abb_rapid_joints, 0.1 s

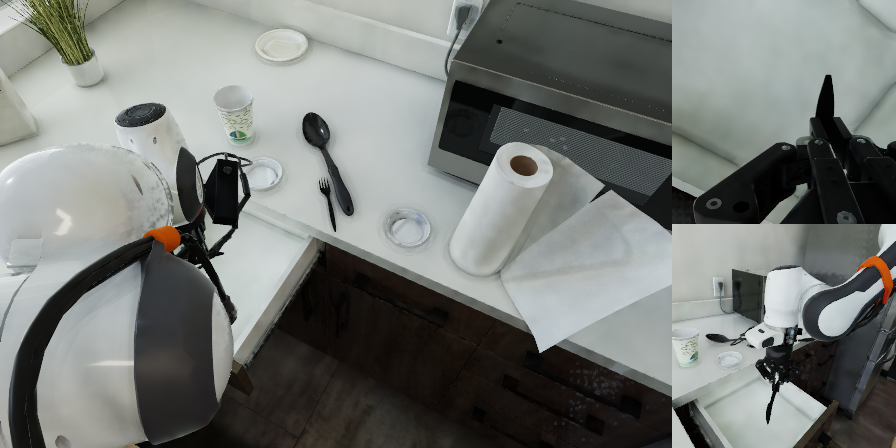R joints 17 14 24 -124 -10 136 -81, 422 359 27, -1 -3 -100, -79 -62 3, 11. Camera 149 -121 799, 50 31 -81, 53 -85 0
MoveAbsJ [17.3,13.9,23.7,-123.8,-9.8,135.5,-81.3], vmax, fine, tool0;
g_MoveTo 11.5;

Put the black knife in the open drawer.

MoveAbsJ [20.2,16.1,23.8,-127.8,-11.6,142.7,-75.8], vmax, fine, tool0;
g_MoveTo 0.0;
